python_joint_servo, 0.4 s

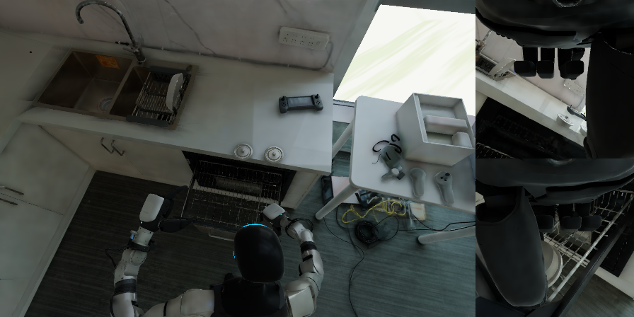R joints -49 -45 20 46 -58 -32 10, 286 -117 -239, -13 13 -98, -80 -60 3, 65, tips -7 -68 199, -7 -153 208, 2 -81 117, 27 -85 123, 49 -87 125. L joints 1 67 15 6 -18 -44 2, 310 205 138, 37 -85 -37, -82 -11 -56, 105, tips -30 -38 209, -28 -161 211, -24 -74 121, -47 -80 116, -69 -87 113. Camera 65 21 996, 43 0 -90, -4 -100 -1
right.servo_j([-0.850, -0.792, 0.349, 0.807, -1.004, -0.553, 0.178])
right.gripper.move(0.065)
right.move_thumb(-0.007, -0.068, 0.199)
right.move_index(-0.007, -0.153, 0.208)
right.move_middle(0.002, -0.081, 0.117)
right.move_ring(0.027, -0.085, 0.123)
right.move_little(0.049, -0.087, 0.125)
left.servo_j([0.016, 1.172, 0.265, 0.108, -0.320, -0.767, 0.037])
left.gripper.move(0.105)
left.move_thumb(-0.030, -0.038, 0.209)
left.move_index(-0.028, -0.161, 0.211)
left.move_middle(-0.024, -0.074, 0.121)
left.move_ring(-0.047, -0.080, 0.116)
left.move_little(-0.069, -0.087, 0.113)

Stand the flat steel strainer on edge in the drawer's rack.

right.servo_j([-0.804, -0.783, 0.417, 0.418, -1.199, -0.397, 0.207])
right.gripper.move(0.042)
